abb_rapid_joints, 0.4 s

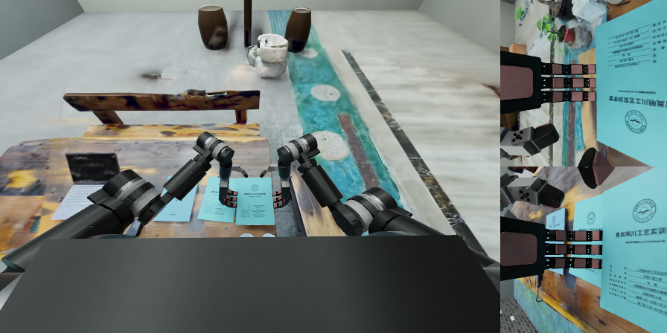R joints 142 -105 -113 -48 0 106 116, 515 -68 188, 75 24 -61, -66 20 -73, 117, tips -37 85 167, 82 204 221, 79 233 197, 77 252 165. L joints 28 106 132 38 -21 -102 54, 517 28 186, 78 -29 -56, 62 17 77, 118, tips -32 -92 165, 69 -214 207, 65 -237 178, 60 -259 149. Torso joints 16. Base. Camera 112 2 963, 55 0 -84, -1 -100 0
T_ROB_R: MoveAbsJ [142.2,-105.0,-113.4,-48.1,0.4,106.1,116.0], vmax, fine, tool0;
T_ROB_R: g_MoveTo 117.0;
T_ROB_R: Set_thumb [-37.1,84.6,166.5];
T_ROB_R: Set_index [82.1,204.4,220.6];
T_ROB_R: Set_middle [79.4,233.4,196.9];
T_ROB_R: Set_ring [77.3,252.4,164.6];
T_ROB_L: MoveAbsJ [28.3,106.3,131.8,38.1,-21.1,-102.0,53.9], vmax, fine, tool0;
T_ROB_L: g_MoveTo 117.6;
T_ROB_L: Set_thumb [-32.4,-91.6,164.7];
T_ROB_L: Set_index [68.7,-214.5,207.0];
T_ROB_L: Set_middle [64.7,-236.9,178.3];
T_ROB_L: Set_ring [60.5,-259.3,149.5];
Set_torso [15.7];
Set_base [0.0,0.0,0.0];

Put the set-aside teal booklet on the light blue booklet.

T_ROB_R: g_MoveTo 116.7;
T_ROB_R: Set_thumb [-37.1,84.8,166.1];
T_ROB_R: Set_index [81.5,204.8,220.9];
T_ROB_R: Set_middle [79.6,233.2,196.8];
T_ROB_R: Set_ring [77.2,252.6,164.7];
T_ROB_L: MoveAbsJ [28.2,106.3,131.9,38.1,-21.2,-102.0,53.9], vmax, fine, tool0;
T_ROB_L: g_MoveTo 117.4;
T_ROB_L: Set_thumb [-32.4,-91.7,164.4];
T_ROB_L: Set_index [68.5,-214.6,207.1];
T_ROB_L: Set_middle [64.4,-236.8,178.2];
T_ROB_L: Set_ring [60.1,-259.4,149.7];
Set_base [-0.1,7.1,0.0];
